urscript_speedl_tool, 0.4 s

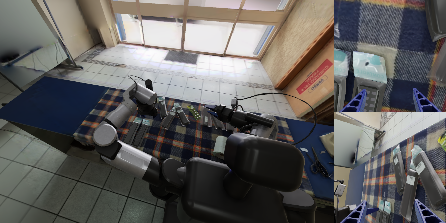R 236 587 477, -59 34 73, 49 87 -1, 55. L -121 710 504, 0 97 23, 100 1 -8, 55. Camera 800, 0 79 61, 100 0 0

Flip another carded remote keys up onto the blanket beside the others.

speedl(in_tool([0.000, 0.000, 0.000, 0.00, 0.00, 0.00]), a=5) # right
rq_move(117) # right
speedl(in_tool([0.205, 0.126, 0.053, 0.08, 0.18, -0.31]), a=5) # left
rq_move(120) # left
